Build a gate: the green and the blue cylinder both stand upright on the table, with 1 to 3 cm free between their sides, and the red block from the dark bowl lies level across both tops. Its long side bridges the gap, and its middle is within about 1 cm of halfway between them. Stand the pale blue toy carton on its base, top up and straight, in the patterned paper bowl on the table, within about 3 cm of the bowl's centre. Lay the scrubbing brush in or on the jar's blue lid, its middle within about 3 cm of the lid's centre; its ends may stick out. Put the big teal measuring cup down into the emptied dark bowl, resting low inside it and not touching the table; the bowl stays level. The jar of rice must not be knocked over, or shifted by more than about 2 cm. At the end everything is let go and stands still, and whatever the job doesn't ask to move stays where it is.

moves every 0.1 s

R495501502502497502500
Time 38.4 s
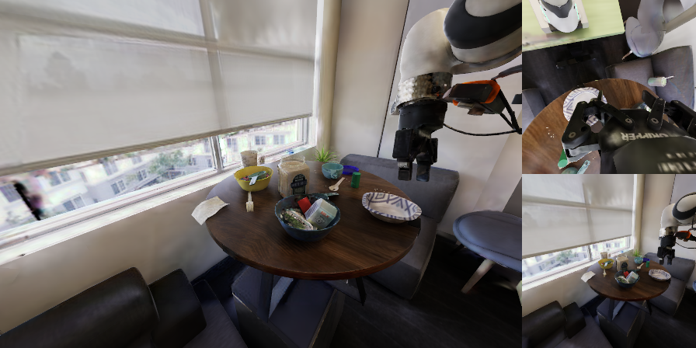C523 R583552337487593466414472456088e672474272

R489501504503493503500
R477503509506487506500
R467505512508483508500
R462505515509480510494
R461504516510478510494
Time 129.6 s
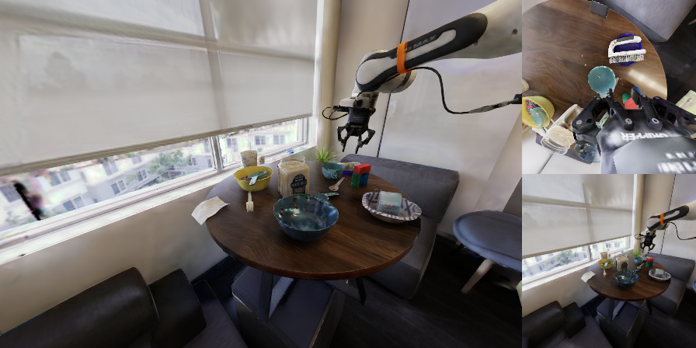C523 R592558430488599505593513465047e645485315

R495505510500496502500
R496503509
R496502508
R496502507
R497502507
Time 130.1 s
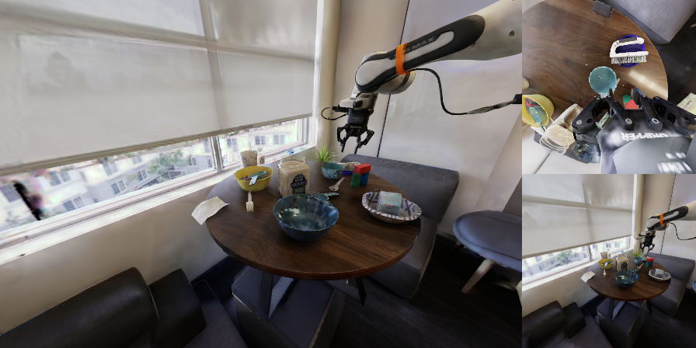C523 R591559431487599506593515467047e645486316

R498502506
R499502505
R499501502
hold
R499499498
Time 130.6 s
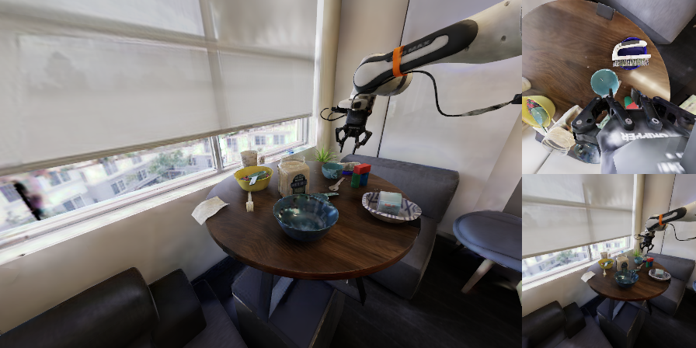C523 R591559433485599506593516468047e644487318

R500499497
R501499497
R502499496
R502499497
R501499497
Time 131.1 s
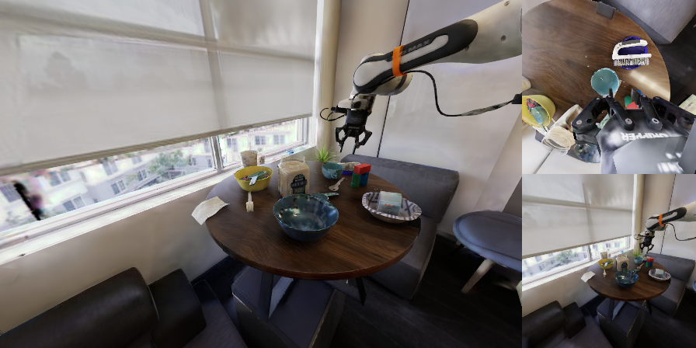C523 R590559433486599505594515468047e644487318

R501499498
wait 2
R499512499
R498524499
R496538500
R493548502
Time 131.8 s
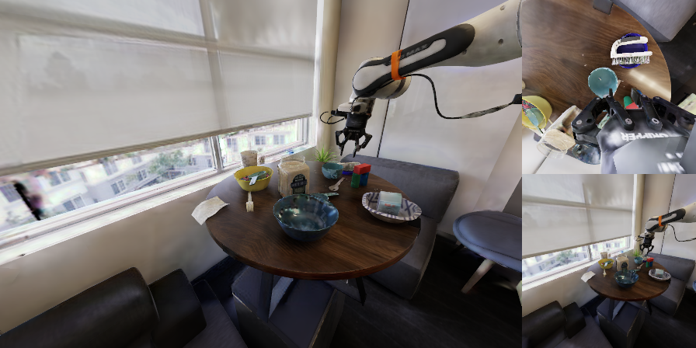C523 R591564432486599503594514468047e644488319

R492549504
R491545504
R493535504
R493527503
R495516503
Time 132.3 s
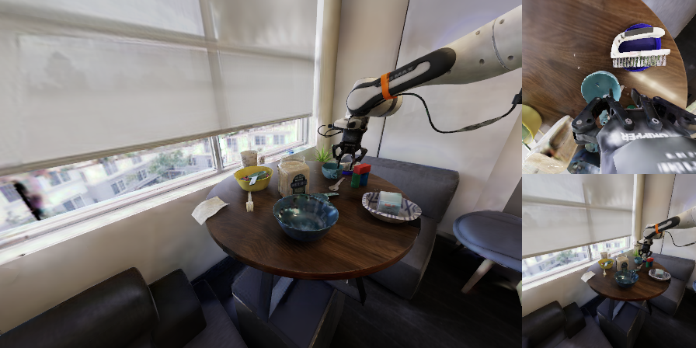C523 R589578433487599502593513467047e642490321

R496509502
R496505502
R496504502
R496504502502499501460
R496505502502499501460
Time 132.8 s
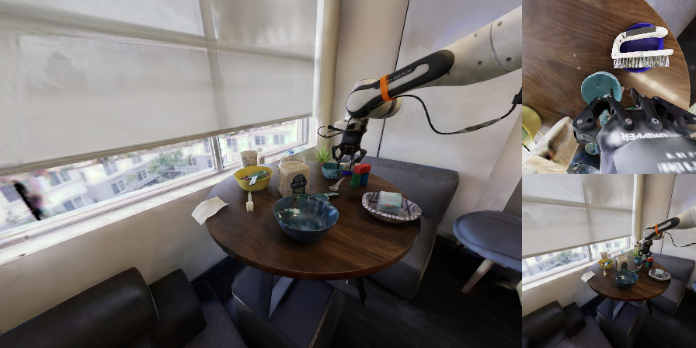C523 R589579433487599503593514467044e642490322

R497505501502499501460
R498505500501500500467
R499503500501500500477
R500501499500500500488
hold
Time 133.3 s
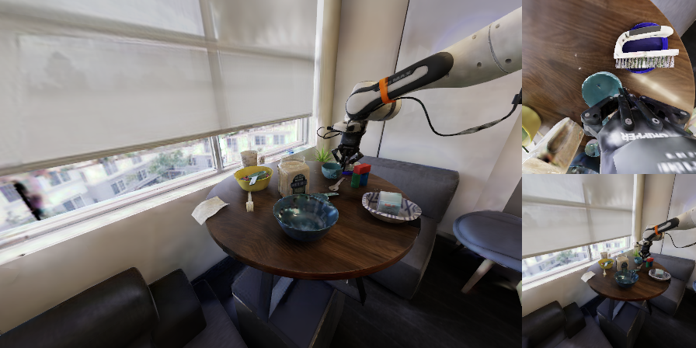C523 R588580433486599505594515468005e642490321

R501500500
R501496500
R501491500
R501479500
R501468500
R502457499
R503451497
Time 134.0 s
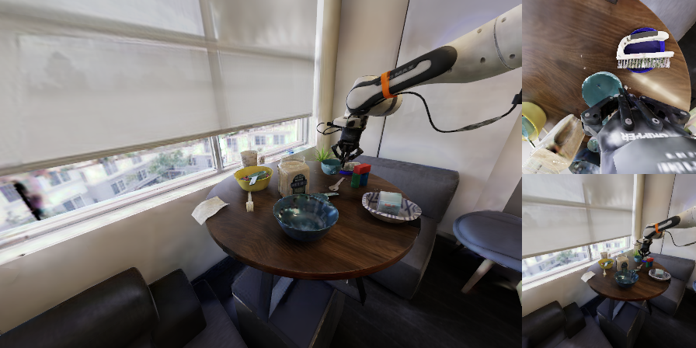C523 R587574434485599506594516469005e642490321

R504462496
R505475497
R506487498498501498496
R507494498498502498496
R507495498498502498496
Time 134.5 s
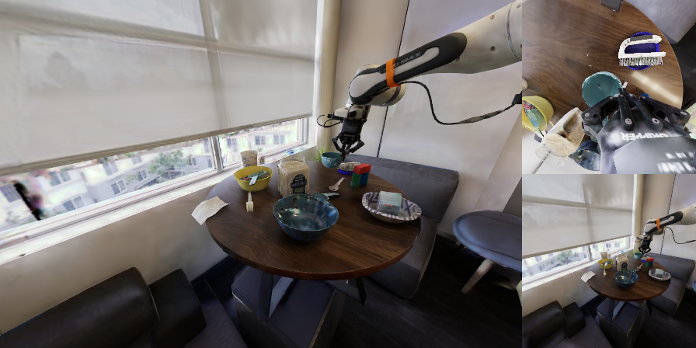C523 R586567434484599506594517469005e643488319

R507495499498502498496
R505495499498502498496
R504495500
R502497501
hold
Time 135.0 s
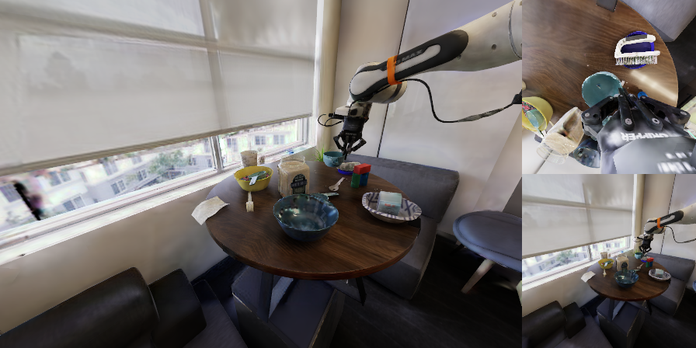C523 R588565433485599504593515468005e643488319

hold
R499502501
R499502501
R499502501
R499502501
R499502501
R499501501
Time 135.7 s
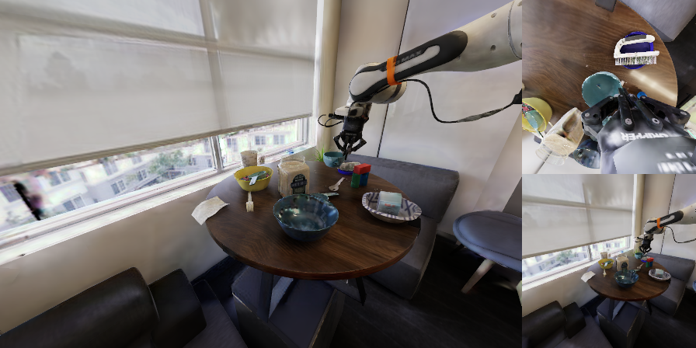C523 R588566433486599504593515467005e643488319

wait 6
R498489496500501500496
R497477491500503500496
R494459479500506500496
R492444467499509501496
R490449455499511501496
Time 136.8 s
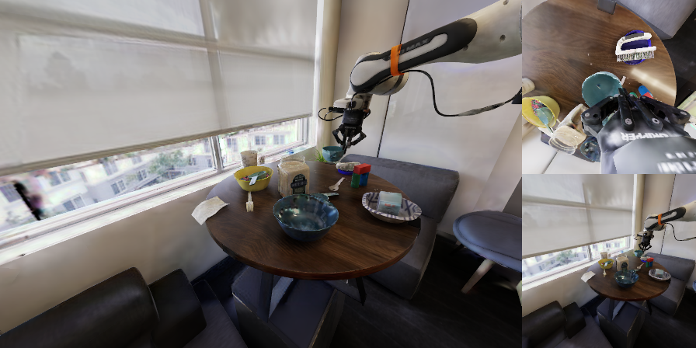C523 R585556430486599505591515462005e644487317

R488459447498512501496
R488473443498513501496
R494489454498510501496
R495498453498510501496
R495503452498511501496
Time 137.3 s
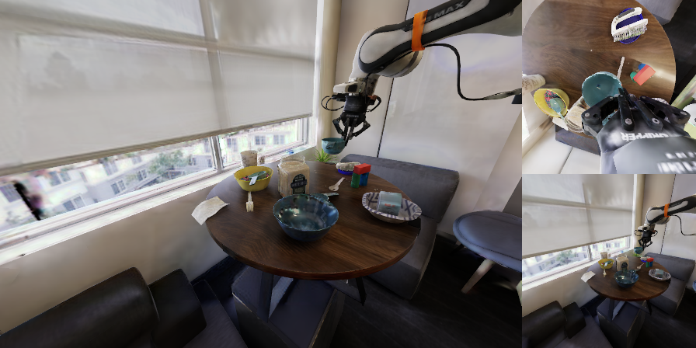C523 R580546416485599505585515449005e647481307

R492504448499512501496
R494503457500509501496
R492502455501509502496
R492503453501510502496
R490503449501512502496
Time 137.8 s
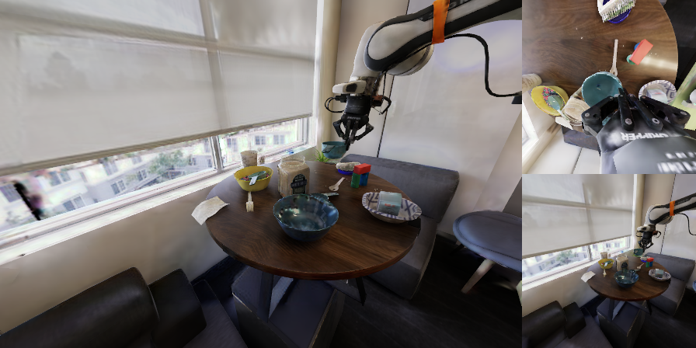C523 R574547402486599504578514439005e650478299

R493503458501510502496
R492503457501510502496
R490504456501511503496
R487505453501512503496
R491505461501510502496
